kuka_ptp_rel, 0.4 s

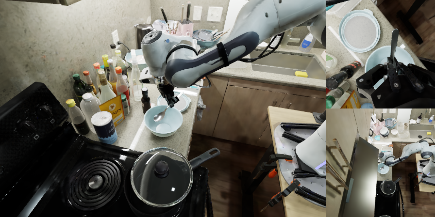R joints 7 31 -3 -89 -11 112 -41, 652 9 142, -15 -22 -97, -78 62 -2, 10. Camera 511 591 686, 21 -69 -69, -96 -29 0

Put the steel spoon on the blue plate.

PTP_REL {A1 0.03, A2 -0.26, A3 -0.01, A4 1.00, A5 0.03, A6 -1.51, A7 -0.35}
GRIP(0.0)
